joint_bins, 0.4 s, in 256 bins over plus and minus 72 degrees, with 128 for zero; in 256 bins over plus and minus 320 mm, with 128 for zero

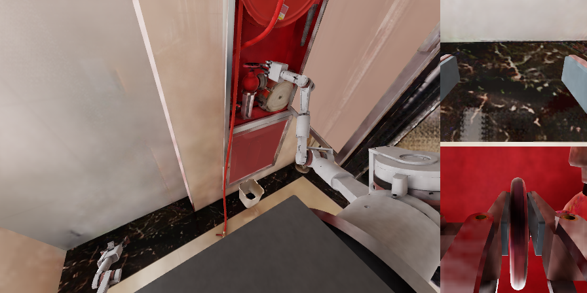R joints 149 -55 -72 -68 43 52 61, 841 -707 1254, 99 -10 0, 0 0 -100, 14. L joints -92 -98 85 -50 29 5 -19, 641 405 416, 73 2 -68, 0 -100 -2, 78. Torso joints 490. Base. Head -29 41. Camera 102 -27 1452, 66 -35 -66, -47 -88 0

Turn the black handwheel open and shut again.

138 135 129 153 160 138 96 0 128 128 128 128 128 128 128 255 128 128 128 128 128 128
